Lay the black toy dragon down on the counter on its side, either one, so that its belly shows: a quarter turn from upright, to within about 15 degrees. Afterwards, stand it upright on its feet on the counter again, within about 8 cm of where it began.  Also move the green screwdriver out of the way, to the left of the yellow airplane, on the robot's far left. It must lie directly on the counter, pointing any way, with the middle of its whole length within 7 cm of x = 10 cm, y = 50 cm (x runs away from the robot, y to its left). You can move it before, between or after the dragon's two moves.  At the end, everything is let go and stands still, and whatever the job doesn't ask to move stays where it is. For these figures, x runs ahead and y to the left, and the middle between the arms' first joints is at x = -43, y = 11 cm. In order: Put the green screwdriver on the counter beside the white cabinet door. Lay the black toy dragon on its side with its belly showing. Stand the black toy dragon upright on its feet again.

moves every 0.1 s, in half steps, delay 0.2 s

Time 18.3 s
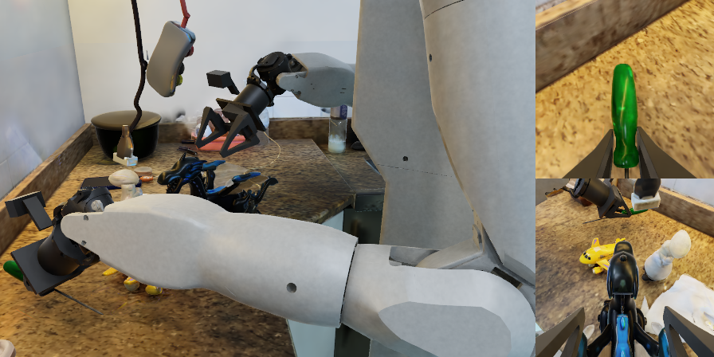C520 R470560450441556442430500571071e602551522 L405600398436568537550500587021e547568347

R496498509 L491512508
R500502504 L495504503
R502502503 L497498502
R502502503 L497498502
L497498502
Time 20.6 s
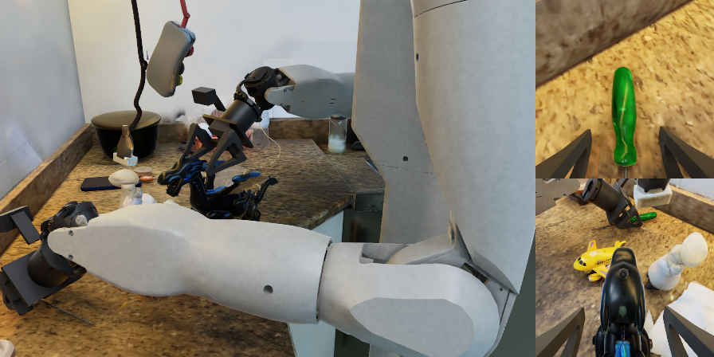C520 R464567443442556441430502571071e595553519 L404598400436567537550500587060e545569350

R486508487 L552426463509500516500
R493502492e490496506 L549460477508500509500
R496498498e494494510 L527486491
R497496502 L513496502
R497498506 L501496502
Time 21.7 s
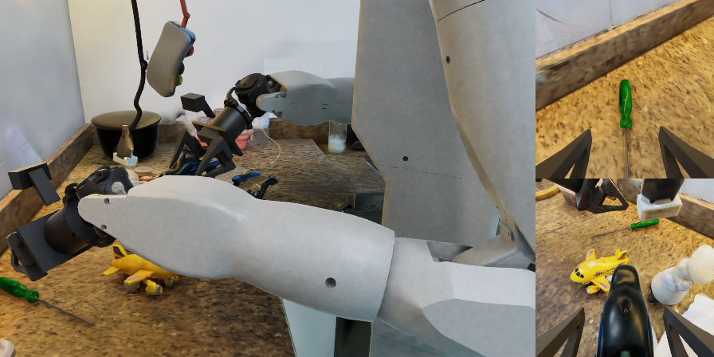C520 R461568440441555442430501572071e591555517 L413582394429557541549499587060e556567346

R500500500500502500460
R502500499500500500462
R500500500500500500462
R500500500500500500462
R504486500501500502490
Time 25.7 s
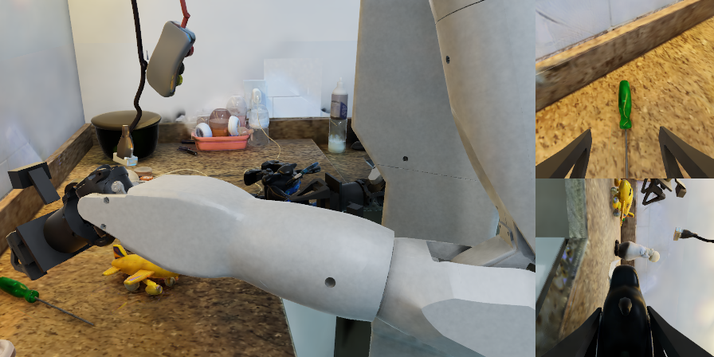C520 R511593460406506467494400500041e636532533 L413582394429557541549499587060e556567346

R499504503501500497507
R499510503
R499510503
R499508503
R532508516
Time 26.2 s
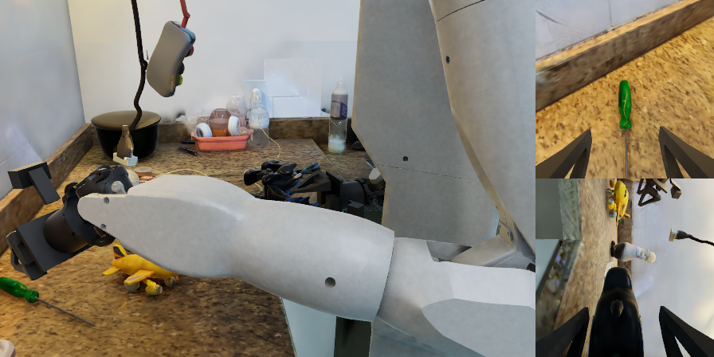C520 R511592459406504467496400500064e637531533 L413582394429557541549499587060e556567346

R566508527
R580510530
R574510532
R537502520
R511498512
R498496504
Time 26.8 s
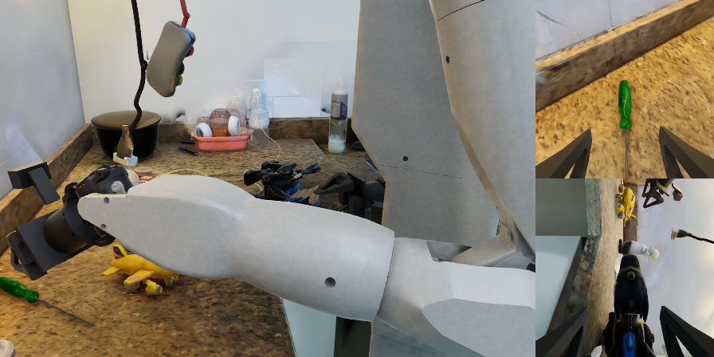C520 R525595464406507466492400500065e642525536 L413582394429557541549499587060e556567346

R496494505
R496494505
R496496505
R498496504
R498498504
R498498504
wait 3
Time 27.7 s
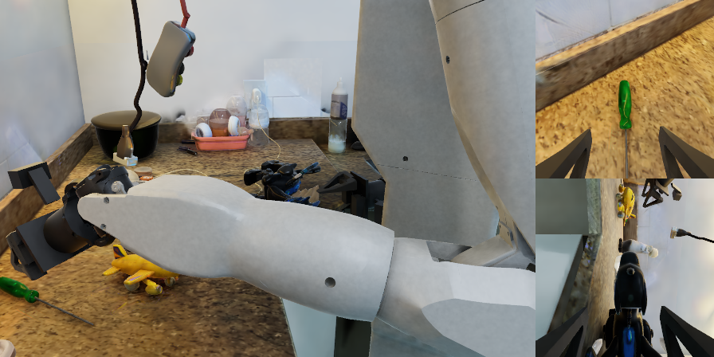C520 R525594464406507466493400500065e643524536 L413582394429557541549499587060e556567346

hold
R471498494500502500500
R442498487501504502500
R431494484
R437492483499504503500
R458498487
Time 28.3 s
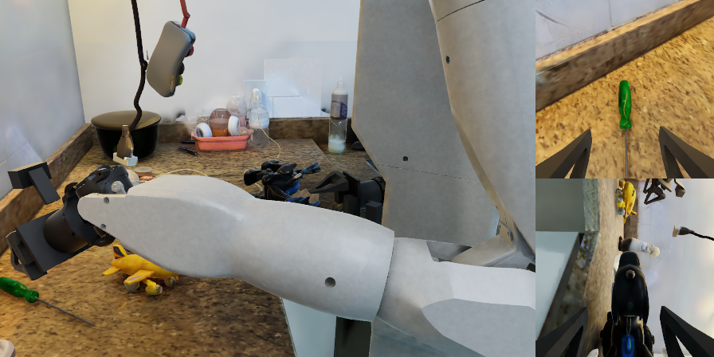C520 R517593462405505468494400500065e640527535 L413582394429557541549499587060e556567346

R467500491
R481502495
R488502503
R488502503
R488502503
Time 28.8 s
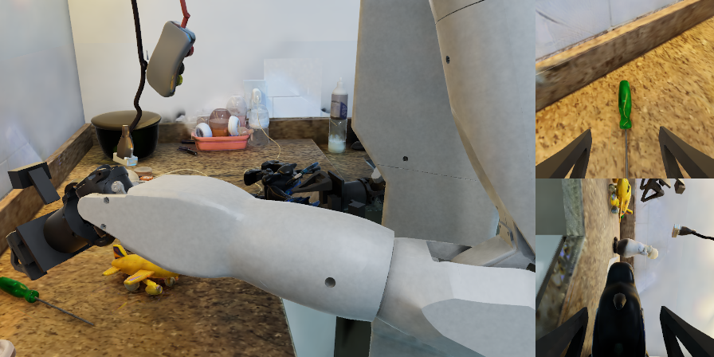C520 R512592460405505469494400500065e637532533 L413582394429557541549499587060e556567346

R488502503
R488502503
R489502502
R488502503
R488502503
R489502502
R488502503
R488502503
R489502502
R488502503500500500460
R489502502500500500460
R492500502500500500460
R502500496498500501462
R503502498500500500462
R503500498500500500462
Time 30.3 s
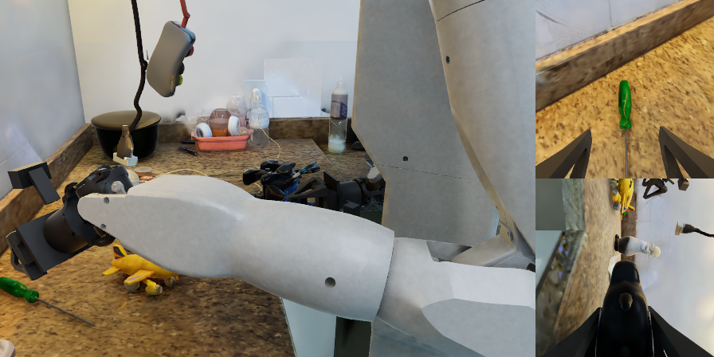C520 R510593461405506470494400500040e636532533 L413582394429557541549499587060e556567346

R498486497499500498490
R495474496
R481446490489498488490
R468424488481498479490
R444408486471500470490
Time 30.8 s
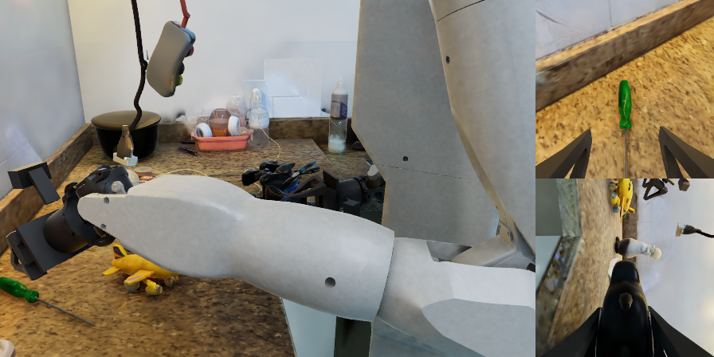C520 R509591459405511470487401504040e635532534 L413582394429557541549499587060e556567346

R430406483467500463490
R425412478464500461490
R426412471462500462490
R432422465462500462490
R437430462464500461490
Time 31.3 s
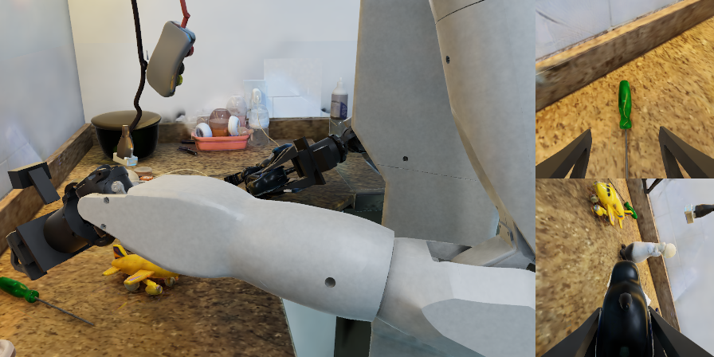C520 R495575456415537463451419532040e628532537 L413582394429557541549499587060e556567346

R440440460464500461490e433552472
R444448458464500461490e430556462
R444462454461502460490
R444480454461500456490
R434490466464500458490
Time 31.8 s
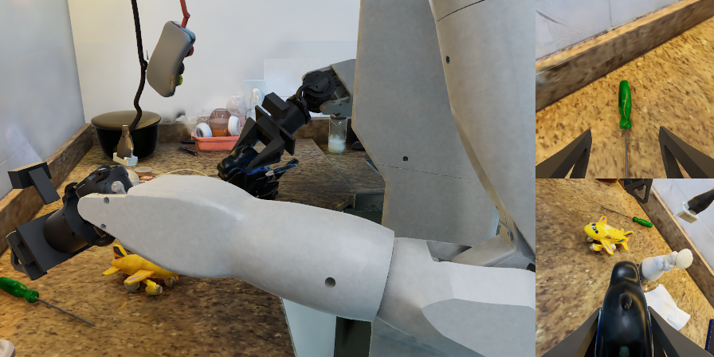C520 R483565446434554448426459553040e612542531 L413582394429557541549499587060e556567346

R427492473467502463490
R441502481476502475490
R461512483483500482490
R484520488490500490490
R490522494494500494490
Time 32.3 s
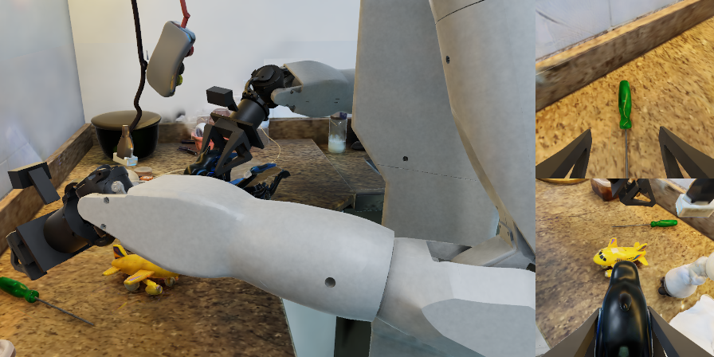C520 R471566440450556435420497559040e596551523 L413582394429557541549499587060e556567346

R495510499
R498504497
hold
hold
R500502500500500500534
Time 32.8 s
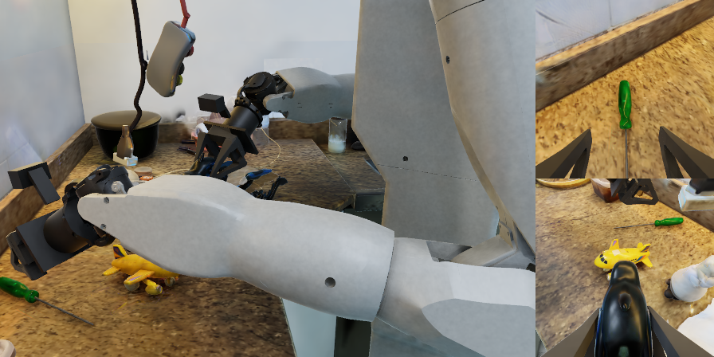C520 R469569440451556434420500560040e594552521 L413582394429557541549499587060e556567346

R500502500500500500534
R501502502500500500530
R500500500500500500510
hold
hold
hold
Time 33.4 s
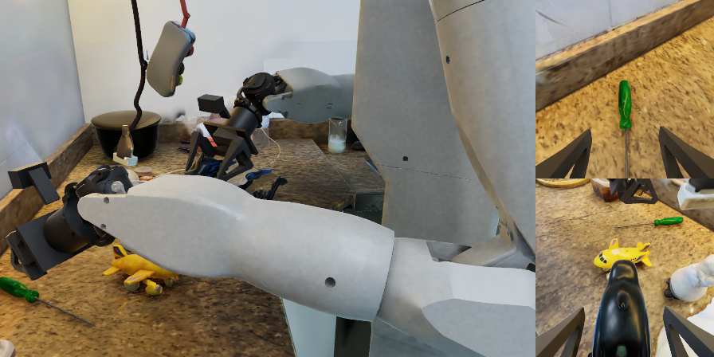C520 R469569440451556434420500560071e595551522 L413582394429557541549499587060e556567346

R514486517
R527470535
R541454555
R548456572
R544470556
R532480539
R519494517
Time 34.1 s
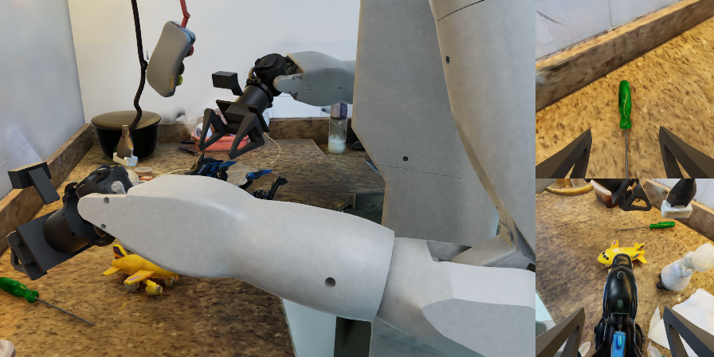C520 R476558451450555434420499560071e601546528 L413582394429557541549499587060e556567346

R510502506
R505502501
R503502501
hold
hold
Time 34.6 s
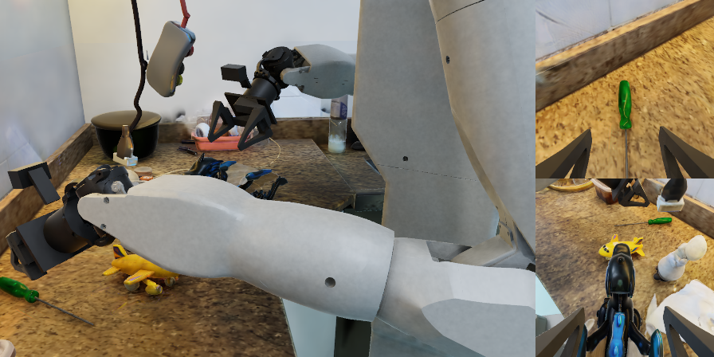C520 R478557453450556434420499560071e604544531 L413582394429557541549499587060e556567346

hold
hold
hold
hold
hold
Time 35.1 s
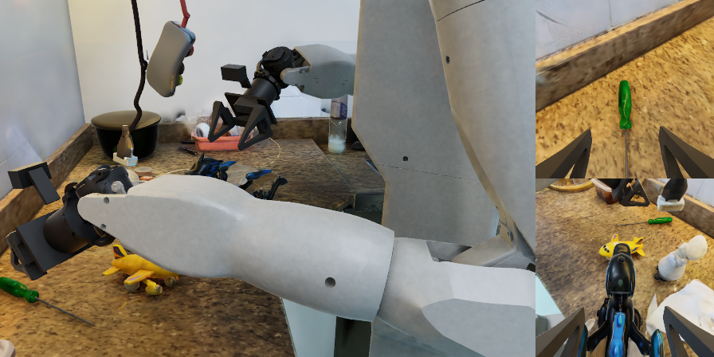C520 R478557453450556434420499560071e604544531 L413582394429557541549499587060e556567346

hold
hold
hold
hold
hold
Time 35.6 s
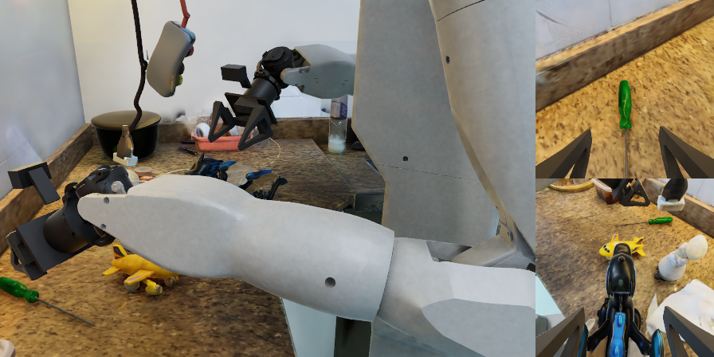C520 R479557453450556434420500560071e604544531 L413582394429557541549499587060e556567346

done
